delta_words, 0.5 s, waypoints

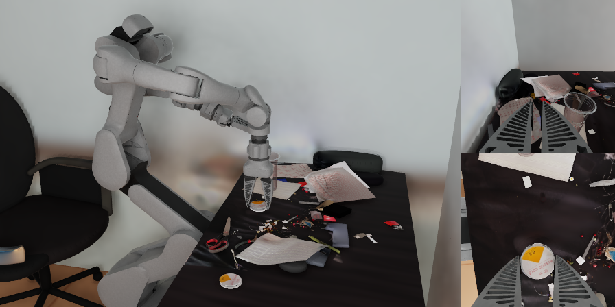R 100 810 1694, 1 100 0, 95 -1 -31, 63. L 100 652 2065, 90 40 -20, -21 0 -98, 17. Camera 860, 0 34 94, 100 0 0

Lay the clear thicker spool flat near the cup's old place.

R right 8 down 17 away 40 cw 1 tipleft 1 close 3 L right 0 open 2
